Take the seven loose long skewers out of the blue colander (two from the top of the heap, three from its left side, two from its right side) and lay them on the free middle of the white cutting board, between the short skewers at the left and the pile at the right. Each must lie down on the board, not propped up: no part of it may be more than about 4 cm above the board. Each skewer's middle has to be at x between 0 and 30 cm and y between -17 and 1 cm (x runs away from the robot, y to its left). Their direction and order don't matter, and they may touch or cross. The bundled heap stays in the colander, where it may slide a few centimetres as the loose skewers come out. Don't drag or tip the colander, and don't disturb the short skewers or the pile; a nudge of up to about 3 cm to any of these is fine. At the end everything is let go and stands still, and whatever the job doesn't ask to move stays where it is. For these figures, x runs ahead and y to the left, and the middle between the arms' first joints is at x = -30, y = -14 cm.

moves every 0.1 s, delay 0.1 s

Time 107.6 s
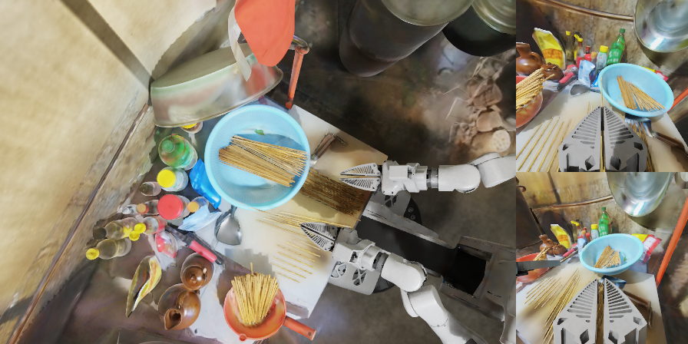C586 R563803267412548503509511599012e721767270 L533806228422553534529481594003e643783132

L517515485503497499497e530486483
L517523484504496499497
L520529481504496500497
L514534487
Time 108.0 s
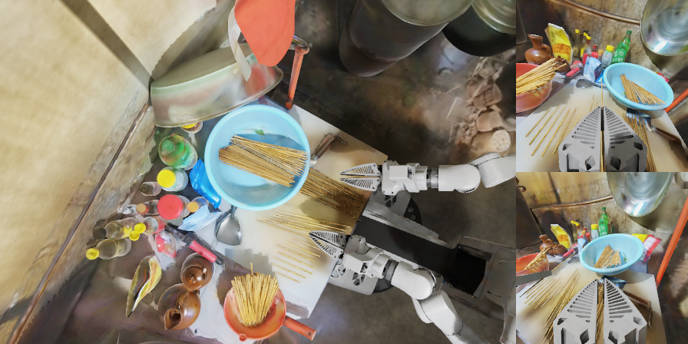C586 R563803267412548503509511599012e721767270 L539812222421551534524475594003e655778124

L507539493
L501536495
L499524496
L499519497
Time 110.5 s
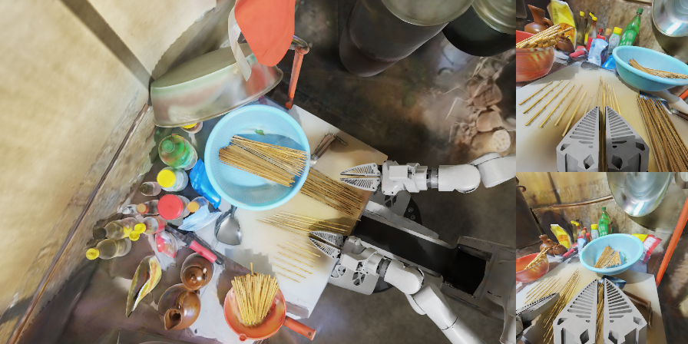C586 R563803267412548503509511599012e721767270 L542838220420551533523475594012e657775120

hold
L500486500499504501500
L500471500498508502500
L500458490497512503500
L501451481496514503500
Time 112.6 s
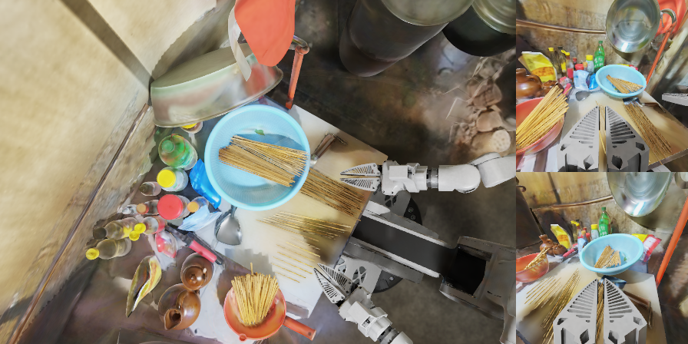C586 R563803267412548503509511599012e721767270 L541794200436548560565491576012e654748086

hold
hold
hold
hold
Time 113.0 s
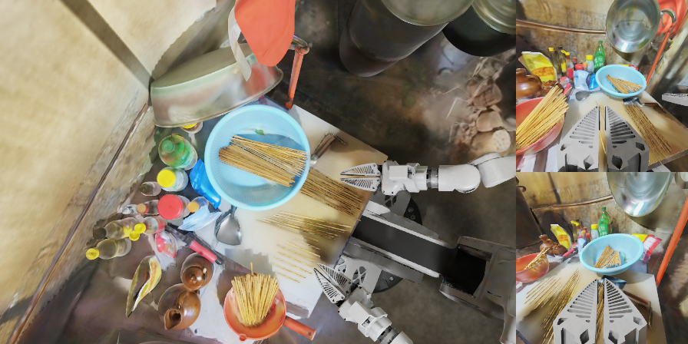C586 R563803267412548503509511599012e721767270 L541794200436548560565491576012e654748086

hold
hold
hold
hold
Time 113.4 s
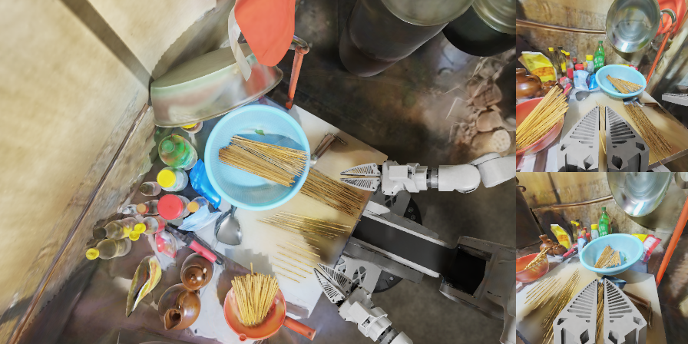C586 R563803267412548503509511599012e721767270 L541794200436548560565491576012e654748086

done
